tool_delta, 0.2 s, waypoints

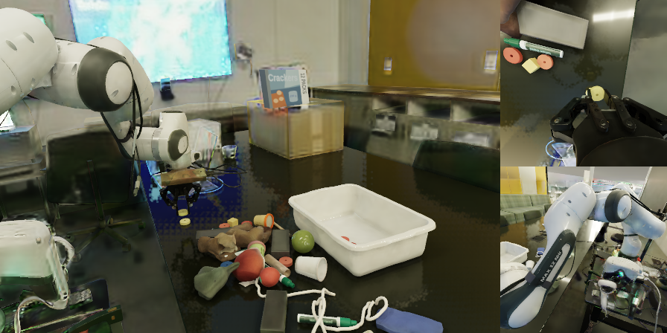R -261 464 1032, -5 99 10, -96 -2 -29, 34. Camera 528, -2 30 95, 100 7 0

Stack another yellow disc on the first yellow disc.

R476493520503501513466
